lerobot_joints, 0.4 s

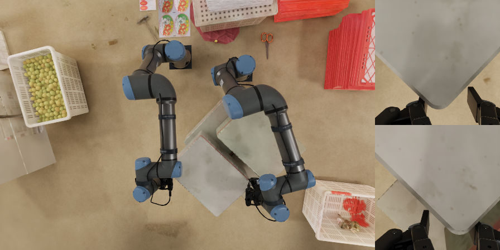R joints -252 -116 -59 -99 77 106, -666 -393 477, -6 23 -97, 97 25 0, 47. L joints -267 -123 -49 -98 104 -88, -708 86 477, 7 -23 -97, -97 -24 -2, 50. Camera -242 -56 1617, -15 8 -99, 21 -97 -11
{"right_j1.pos": -252.1, "right_j2.pos": -116.1, "right_j3.pos": -58.7, "right_j4.pos": -98.8, "right_j5.pos": 76.9, "right_j6.pos": 106.2, "right_grip.pos": 54, "left_j1.pos": -267.1, "left_j2.pos": -122.6, "left_j3.pos": -49.5, "left_j4.pos": -98.4, "left_j5.pos": 103.8, "left_j6.pos": -88.4, "left_grip.pos": 57}

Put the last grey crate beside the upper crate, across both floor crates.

{"right_j1.pos": -251.5, "right_j2.pos": -116.5, "right_j3.pos": -57.7, "right_j4.pos": -99.4, "right_j5.pos": 76.5, "right_j6.pos": 107.0, "right_grip.pos": 14, "left_j1.pos": -265.9, "left_j2.pos": -122.7, "left_j3.pos": -49.5, "left_j4.pos": -97.6, "left_j5.pos": 104.4, "left_j6.pos": -87.5, "left_grip.pos": 47}
